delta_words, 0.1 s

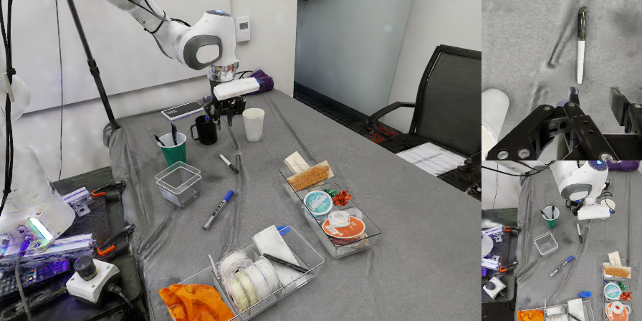R -83 448 873, -5 100 8, -89 0 -46, 34. Camera 610, -3 57 82, 100 6 0

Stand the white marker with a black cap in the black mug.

R right 13 down 33 near 28 tipaway 6 ccw 2 tipleft 4 open 5
